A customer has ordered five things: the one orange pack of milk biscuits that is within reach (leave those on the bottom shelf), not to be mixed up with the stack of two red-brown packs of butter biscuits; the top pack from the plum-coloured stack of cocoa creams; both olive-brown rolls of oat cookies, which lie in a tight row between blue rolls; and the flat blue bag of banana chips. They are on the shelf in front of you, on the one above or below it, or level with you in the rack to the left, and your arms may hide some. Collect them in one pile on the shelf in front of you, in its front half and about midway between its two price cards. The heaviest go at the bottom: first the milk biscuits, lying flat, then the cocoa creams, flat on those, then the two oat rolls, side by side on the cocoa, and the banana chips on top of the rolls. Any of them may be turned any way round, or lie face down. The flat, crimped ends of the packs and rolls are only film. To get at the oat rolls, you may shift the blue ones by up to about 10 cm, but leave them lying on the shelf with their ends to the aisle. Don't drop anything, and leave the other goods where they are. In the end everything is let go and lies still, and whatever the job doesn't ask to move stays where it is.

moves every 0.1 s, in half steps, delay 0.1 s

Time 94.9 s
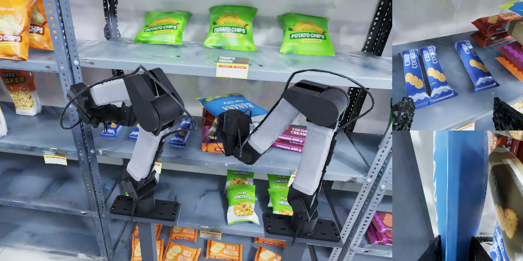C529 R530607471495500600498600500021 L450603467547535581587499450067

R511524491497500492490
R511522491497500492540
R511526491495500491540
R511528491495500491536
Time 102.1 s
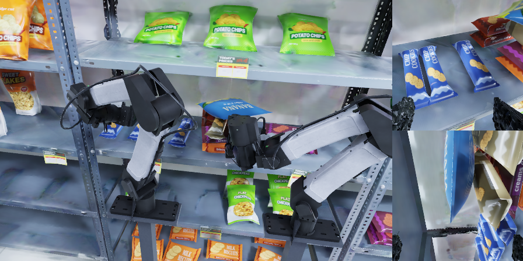C529 R536604445495511599501599489091 L450603467547535581587499450067

hold
hold
hold
hold
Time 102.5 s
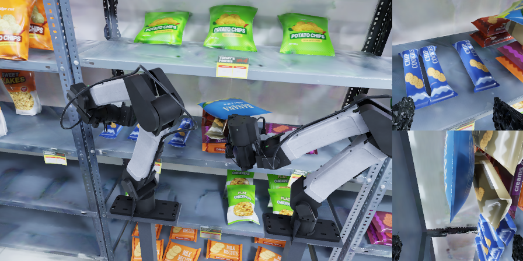C529 R536604445495511599501599489091 L450603467547535581587499450067

done
